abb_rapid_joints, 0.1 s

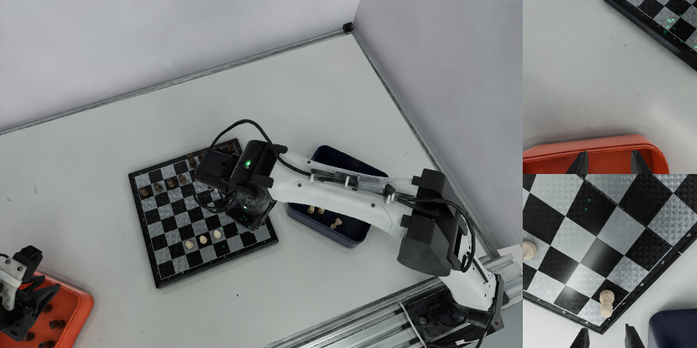R joints 46 133 118 -73 0 12, 319 -67 80, 3 2 -100, 57 -82 0, 27. L joints 5 82 48 -31 28 46, 319 353 105, 40 -43 -81, -74 -67 -2, 32. Camera 127 -12 771, 36 -14 -92, -36 -93 0
T_ROB_R: MoveAbsJ [46.2,133.2,118.3,-72.7,0.4,11.7], vmax, fine, tool0;
T_ROB_R: g_MoveTo 27.4;
T_ROB_L: MoveAbsJ [5.4,82.1,47.7,-30.5,27.9,46.4], vmax, fine, tool0;
T_ROB_L: g_MoveTo 31.6;

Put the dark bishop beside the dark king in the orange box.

T_ROB_R: MoveAbsJ [45.7,129.6,116.3,-74.0,0.1,10.2], vmax, fine, tool0;
T_ROB_L: MoveAbsJ [-4.4,82.5,46.3,-21.4,19.9,29.2], vmax, fine, tool0;
T_ROB_L: g_MoveTo 32.4;
